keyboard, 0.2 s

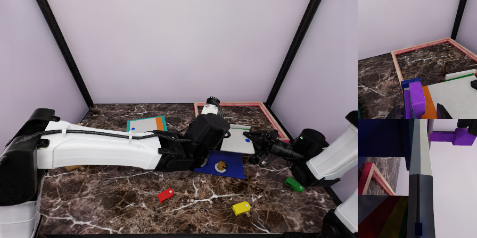R 255 433 410, -81 1 58, -1 -100 0, 5. L 102 353 382, 35 29 89, 93 0 -37, 40. Camera 581, -1 65 76, 100 1 0

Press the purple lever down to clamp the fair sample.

R> a4 f1 w1 x5 L> d2 f3 w4
